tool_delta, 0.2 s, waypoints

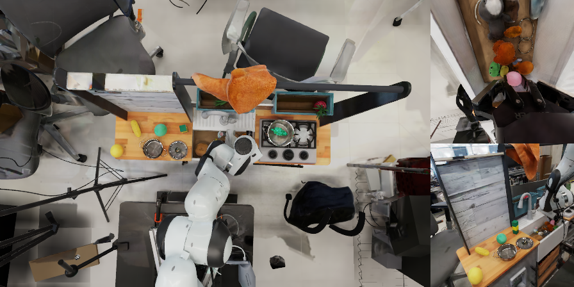R 194 1177 62, 22 97 8, 12 -11 99, 41. Camera 1123, 1 100 5, 100 -1 0

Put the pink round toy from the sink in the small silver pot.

R500500496500500500460
